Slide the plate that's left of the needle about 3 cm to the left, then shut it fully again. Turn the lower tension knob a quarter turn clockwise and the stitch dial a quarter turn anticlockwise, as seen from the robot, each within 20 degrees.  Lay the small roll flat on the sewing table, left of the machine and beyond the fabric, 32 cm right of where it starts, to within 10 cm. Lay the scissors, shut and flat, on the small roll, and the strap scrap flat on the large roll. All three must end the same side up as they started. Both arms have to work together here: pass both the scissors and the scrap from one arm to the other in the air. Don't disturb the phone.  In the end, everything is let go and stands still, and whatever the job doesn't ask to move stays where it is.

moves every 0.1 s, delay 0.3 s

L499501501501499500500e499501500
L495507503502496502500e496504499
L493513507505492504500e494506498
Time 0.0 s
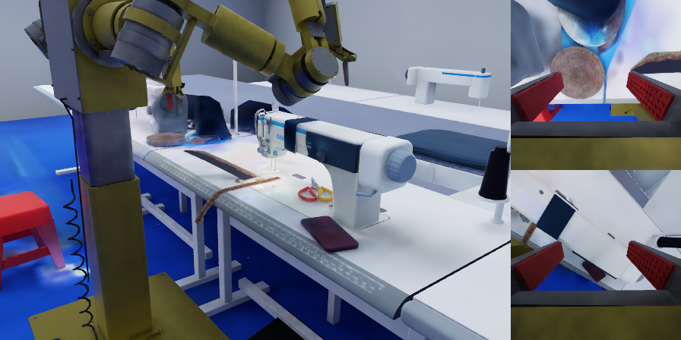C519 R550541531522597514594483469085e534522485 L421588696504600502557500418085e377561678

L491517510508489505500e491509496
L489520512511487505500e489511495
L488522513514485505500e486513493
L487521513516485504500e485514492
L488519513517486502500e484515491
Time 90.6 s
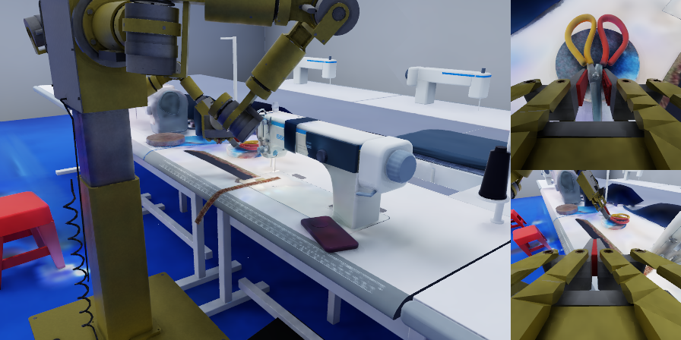C519 R475584572492545589600499510000e536492480 L485612664562577484474500403021e364577661

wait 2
L500500500500500500526
L500499500500500500526
L500499500500500500524
L500500500500500500507
L500493500
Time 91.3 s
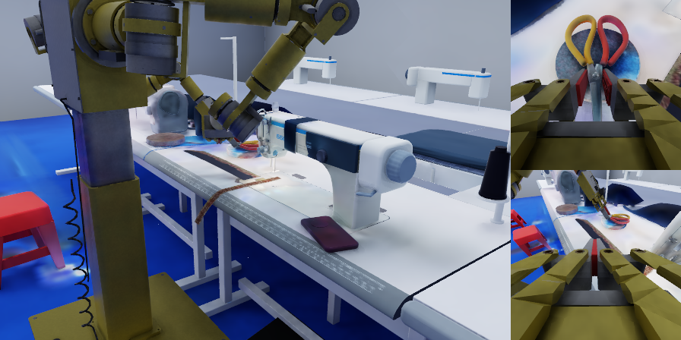C519 R475584572492545589600499510000e536492480 L485612664562576484474500403031e364577661

L500485500
L496478502
L491474503
L490473504
L490474504
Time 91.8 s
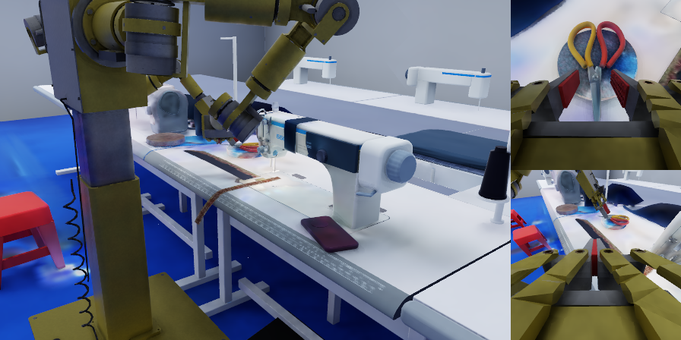C519 R475584572492545589600499510000e536492480 L484609664562577483474500403046e365577661

L494484502
L499495501
hold
hold
hold
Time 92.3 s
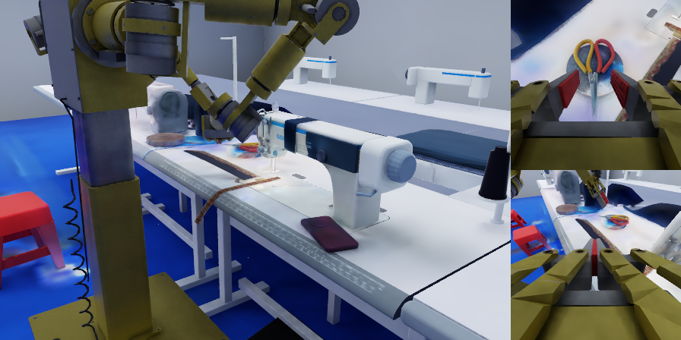C519 R475584572492545589600499510000e536492480 L481598664562576483473500404046e367575664

hold
L502500488500504500500e503499500
L507499457499515501500e513495499
L510496422499528501500e526490499
L506490397499538500500e536485498
L494486389500544499500e540480496
L482484394500545499500e541478496
L474485411500540499500e536477495
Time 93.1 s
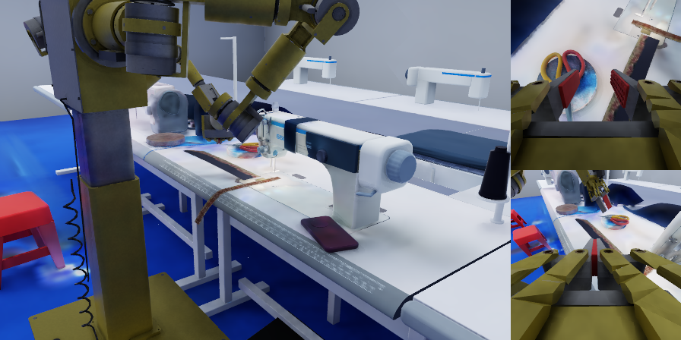C519 R475584572492545589600499510000e536492480 L482597641553577465446499416046e374572664

L474487435500531499500e528481495
L482492463501519499500e517488497
L493497488501507499500e506495499
L499499498
hold
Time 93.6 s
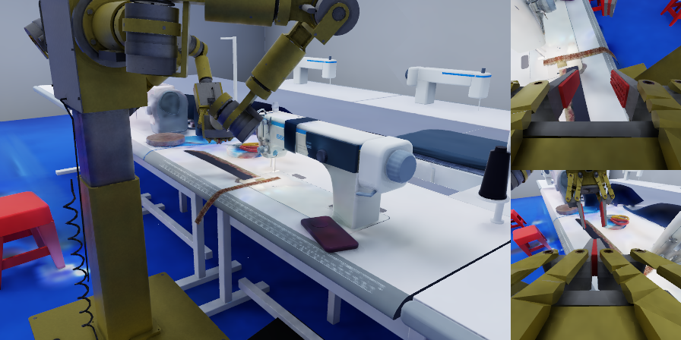C519 R475584572492545589600499510000e536492480 L471591595519577438404500470046e391562662

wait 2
R505503499500502501500e500503500
R519511497499510504500e501512502
R535522491499518506500e501523504
R546531482498524507500e500532505
R551536472497526506500e499536505
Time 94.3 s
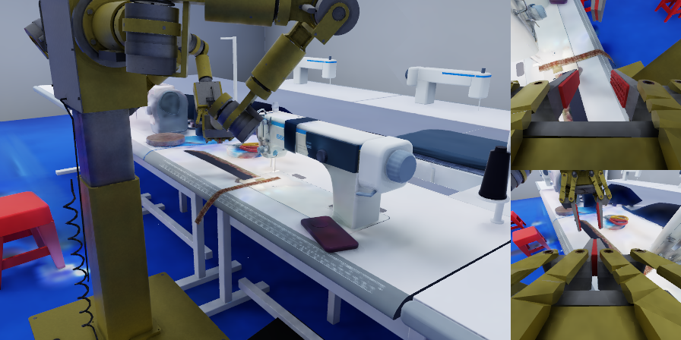C519 R477584572495545589600501506000e536494480 L470590593517577438403500474046e392561662

R550536464497526504500e497537504
R542532462498523502500e496535503
R531524466498517501500e496529502
R517515477498510500500e497516500
R506505491500504499500e499508500
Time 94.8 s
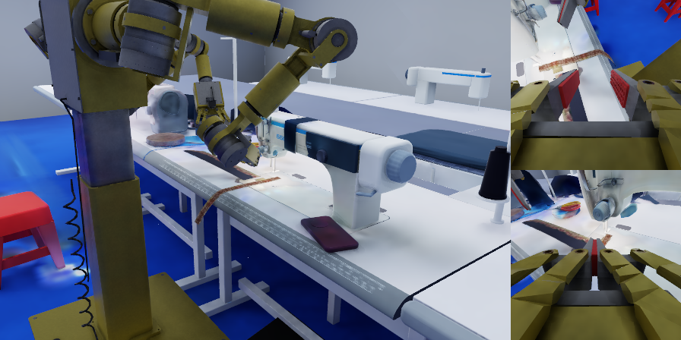C519 R503600559530549582591510460000e536509482 L470590593517577438403500474046e392561662

R500502498
hold
hold
hold
R507501500500504500500e500504499
